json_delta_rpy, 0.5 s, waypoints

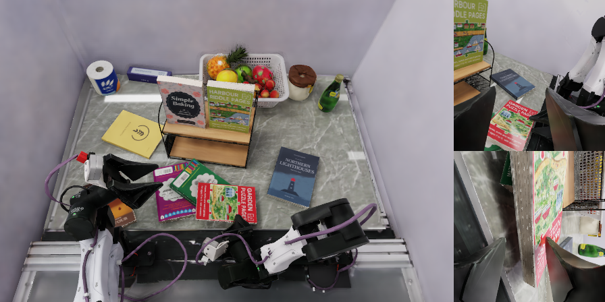R 87 -44 38, 84 41 -36, 46 -17 87, 50. L 132 167 317, 41 -86 30, -90 -34 26, 61. Camera -185 2 969, 51 -2 -86, -1 -100 2

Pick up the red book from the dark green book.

{"right": {"position": {"x": 32.5, "y": 6.7, "z": -2.5}, "rotation": {"roll": -1.2, "pitch": -0.6, "yaw": 0.4}, "grip": 0.54}, "left": {"position": {"x": 0.3, "y": 0.1, "z": -0.2}, "rotation": {"roll": 0.0, "pitch": 0.1, "yaw": 0.0}}}
